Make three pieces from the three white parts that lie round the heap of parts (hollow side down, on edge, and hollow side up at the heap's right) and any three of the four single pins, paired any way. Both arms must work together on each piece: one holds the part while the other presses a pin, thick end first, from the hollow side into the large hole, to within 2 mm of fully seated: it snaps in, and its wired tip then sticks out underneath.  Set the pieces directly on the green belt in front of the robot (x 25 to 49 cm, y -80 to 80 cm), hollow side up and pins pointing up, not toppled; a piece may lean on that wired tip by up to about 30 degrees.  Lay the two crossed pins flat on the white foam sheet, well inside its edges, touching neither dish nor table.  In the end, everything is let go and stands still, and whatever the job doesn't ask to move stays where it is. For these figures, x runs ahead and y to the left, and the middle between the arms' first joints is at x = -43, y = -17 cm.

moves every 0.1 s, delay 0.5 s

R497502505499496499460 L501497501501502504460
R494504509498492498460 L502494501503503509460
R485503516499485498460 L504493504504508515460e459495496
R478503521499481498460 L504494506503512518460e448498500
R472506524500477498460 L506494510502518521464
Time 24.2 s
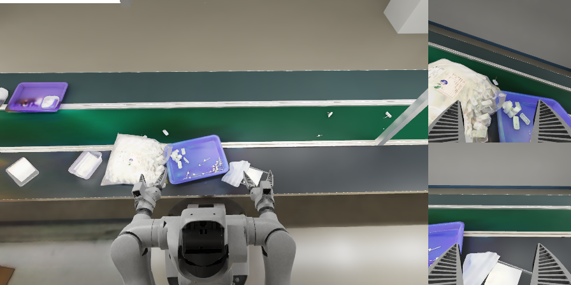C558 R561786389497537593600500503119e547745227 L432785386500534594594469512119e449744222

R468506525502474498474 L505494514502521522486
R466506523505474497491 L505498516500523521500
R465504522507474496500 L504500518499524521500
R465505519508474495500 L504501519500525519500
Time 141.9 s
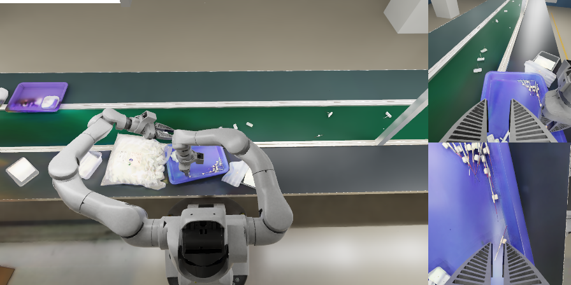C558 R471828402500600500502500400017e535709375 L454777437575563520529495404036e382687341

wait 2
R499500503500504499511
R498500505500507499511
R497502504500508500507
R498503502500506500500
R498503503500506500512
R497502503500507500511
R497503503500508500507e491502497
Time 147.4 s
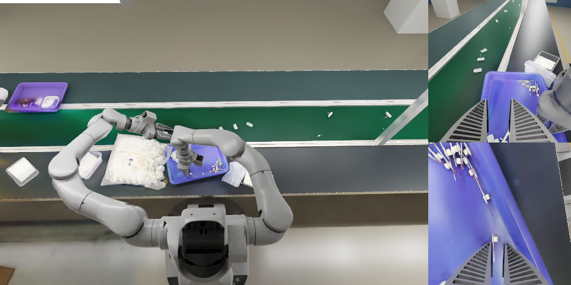C558 R472829403500600499480499402017e532711374 L454777437575563520529495404036e382687341

R499497502
R499497502
R499497502
R500498501
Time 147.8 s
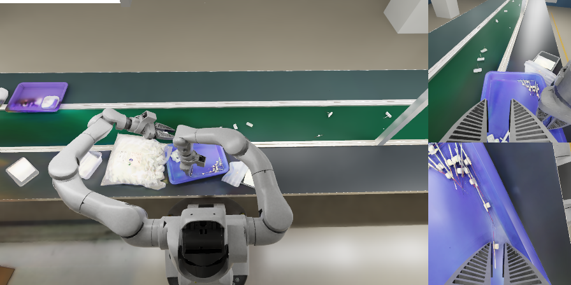C558 R474829403501600500480500402017e534710375 L454777437575563520529495404036e382687341

hold
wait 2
R502501500500498500500
R503503501500495500500
R502503502500495500500
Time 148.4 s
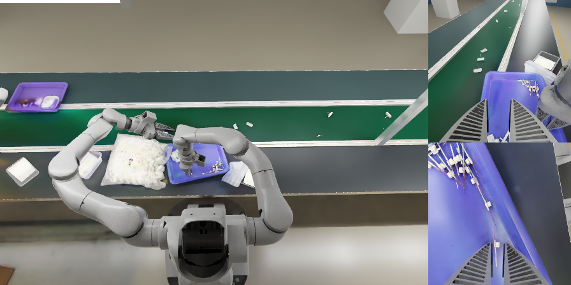C558 R474829403501600500480500402018e535709375 L454777437575563520529495404036e382687341

R500503501
R499503500
R499503500
R500504500
R500504500
R500504499
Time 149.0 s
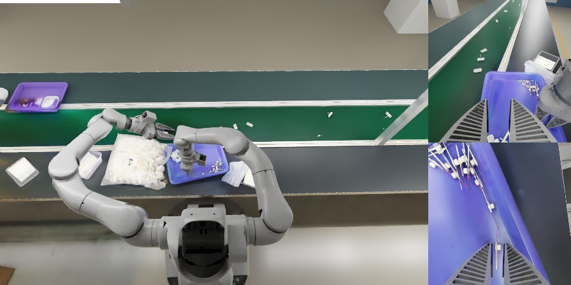C558 R475829404501600500484500401018e535709375 L454777437575563520529495404036e382687341

R500503499
R499503500
R499503500
R500503499e500497500
Re500496500
R500500500
R500500500
hold
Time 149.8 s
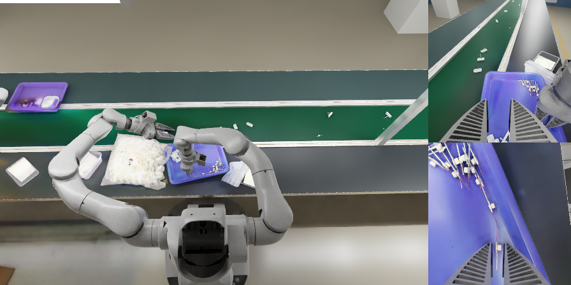C558 R474830404501600500485500401018e535709375 L454777437575563520529495404036e382687341

R501500502
R501500502
R501500502
R501500502501500499482
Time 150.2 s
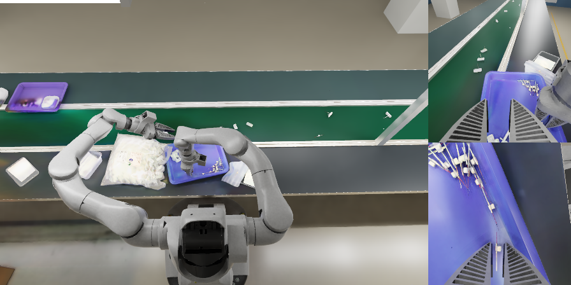C558 R474830403501600500485500401018e535709375 L454777437575563520529495404036e382687341

R501500502501500499482
R501499500500500500492
R502499500500501500492
R501499500500501500492
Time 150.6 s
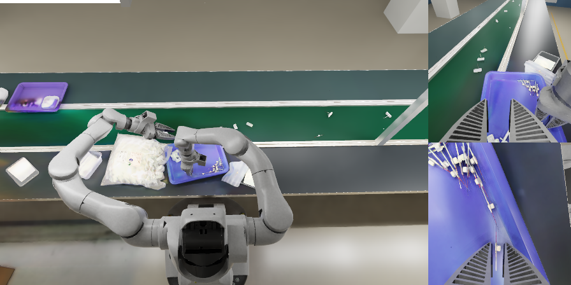C558 R474830403501600500485500401018e535708375 L454777437575563520529495404036e382687341

hold
hold
R500493500500498500492
R501487500500497500492
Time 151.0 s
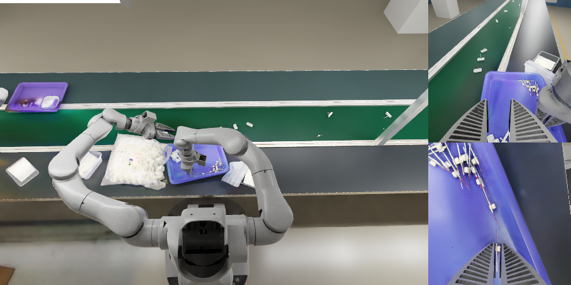C558 R475830404501600500485500401007e535708375 L454777437575563520529495404036e382687341

R509481503501491501492
R515478505502485503492
R527478506502480503492
R535480506502476503492
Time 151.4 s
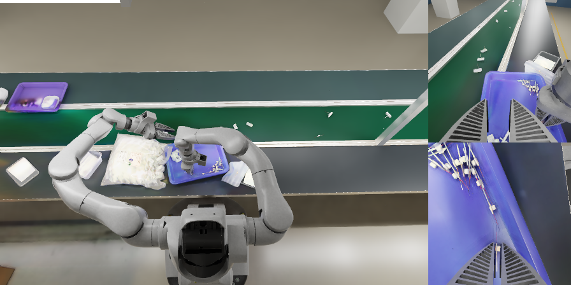C558 R475829404501600500485500401007e537707375 L454777437575563520529495404036e382687341

R541483505502476502492
R544485503502477502492
R547487502501478501492
R549489500501478500492
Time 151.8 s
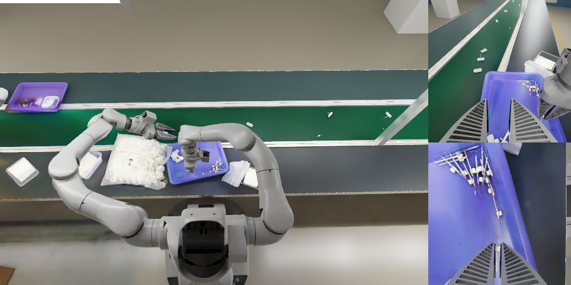C558 R481822405499600502505502400007e545697376 L454777437575563520529495404036e382687341

R550491499501479500492
R551493498500480500492
R551498498499481499492
R550502497499481498492
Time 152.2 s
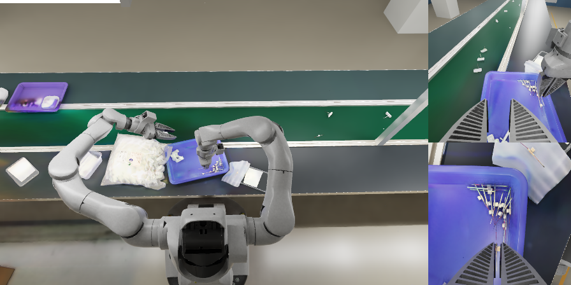C558 R500817408497600504539505408007e563684375 L454777437575563520529495404036e382687341

R541511495498482498492
R533519494497484498492
R518526495497489499493
R505530494497493500492e501523508
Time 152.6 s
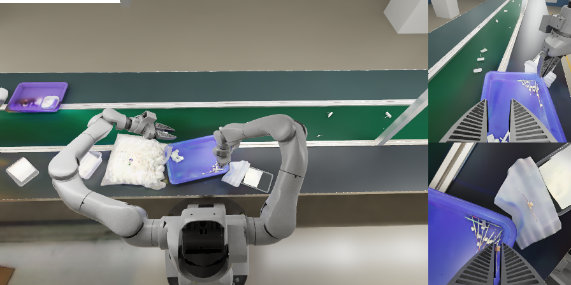C558 R523816409498600505564505423007e579677369 L454777437575563520529495404036e382687341

R500525496498496500493e500520507
R499518495
R499509497
R498504499
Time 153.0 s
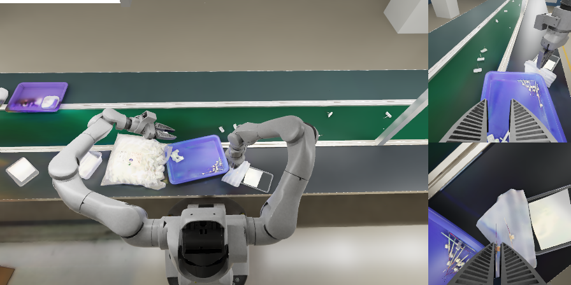C558 R536822409501600503579501439007e585678367 L454777437575563520529495404036e382687341

R498502500
R499502499
R499502499
R499502499
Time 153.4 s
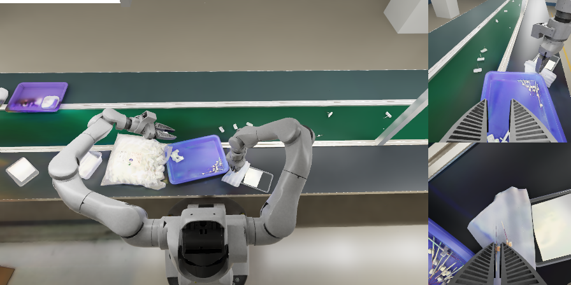C558 R537829408501600501581500442007e585683369 L454777437575563520529495404036e382687341

hold
hold
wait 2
R500500500500500500514
R500500500500500500510
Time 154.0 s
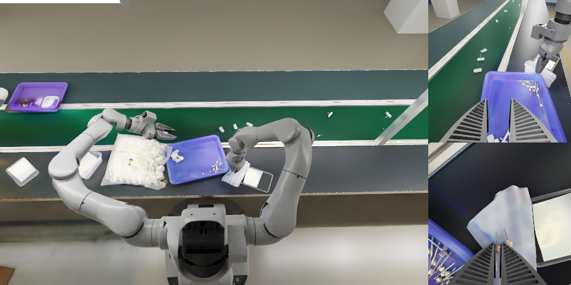C558 R537829408501600501581500442007e585683369 L454777437575563520529495404036e382687341

R500500500500500500508
hold
hold
hold
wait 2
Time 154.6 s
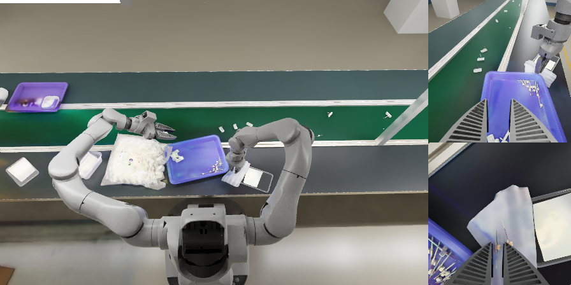C558 R537830408501600501581500442016e585683369 L454777437575563520529495404036e382687341

R500489500
R500478500
R500460499
R500449499
R499449501
R499455501
R500466500
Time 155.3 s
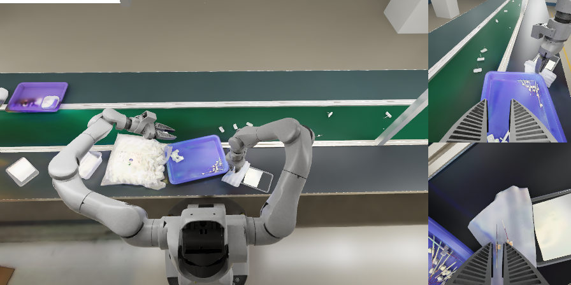C558 R537826408501600501581500442016e586681368 L454777437575563520529495404036e382687341

R500474500
R500486499
R500494499e497493498
R500498497e496494499
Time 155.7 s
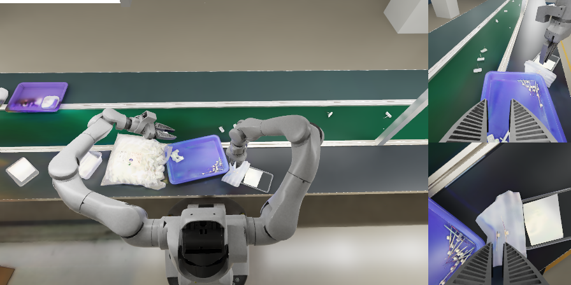C558 R536808408501600501581500442016e588672363 L454777437575563520529495404036e382687341

hold
hold
hold
hold
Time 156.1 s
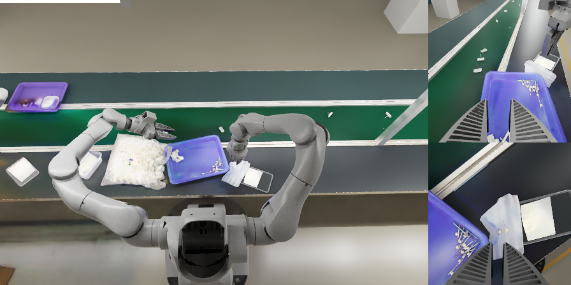C558 R536802408501600501581500442016e589668360 L454777437575563520529495404036e382687341

hold
hold
hold
hold
hold
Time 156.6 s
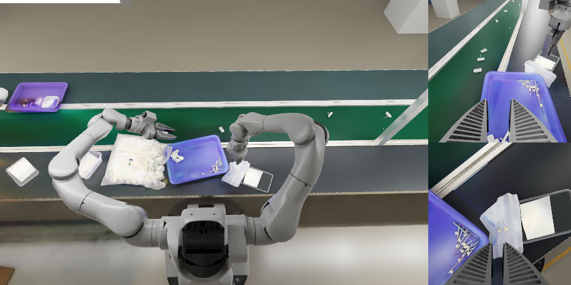C558 R536802408501600501581500442016e588667360 L454777437575563520529495404036e382687341

hold
hold
hold
hold
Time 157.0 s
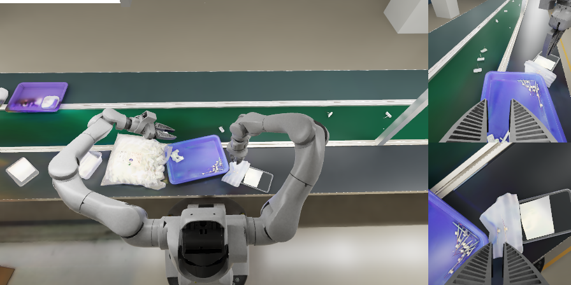C558 R536802408501600501581500442016e588667360 L454777437575563520529495404036e382687341

hold
hold
hold
hold
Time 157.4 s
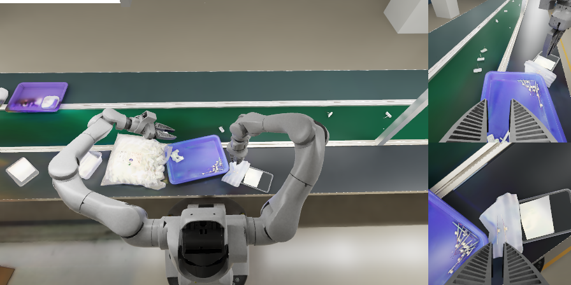C558 R536802408501600501581500442016e588666360 L454777437575563520529495404036e382687341

done
